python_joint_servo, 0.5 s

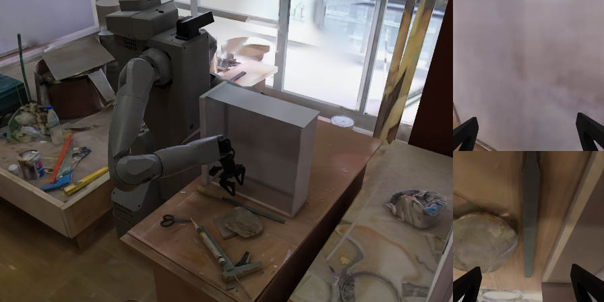R joints -47 -52 84 124 63 17 74, 408 -100 104, 34 3 -94, -10 100 0, 80. L joints -33 32 10 -127 30 6 50, 366 177 261, 48 -88 -4, -88 -48 0, 89. Camera 1199 -1331 1299, -47 68 -56, 82 57 0
right.servo_j([-0.816, -0.907, 1.473, 2.165, 1.096, 0.289, 1.284])
right.gripper.move(0.080)
left.servo_j([-0.571, 0.553, 0.178, -2.223, 0.524, 0.099, 0.876])
left.gripper.move(0.089)

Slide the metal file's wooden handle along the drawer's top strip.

finish()
